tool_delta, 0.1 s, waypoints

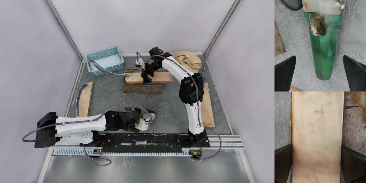R 24 738 535, -70 71 1, 1 0 100, 80. L -60 767 248, 40 83 40, -12 48 -87, 86. Camera 855, -3 87 49, 100 3 0

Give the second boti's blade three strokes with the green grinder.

R493497504501498501460 L499502509500500500491
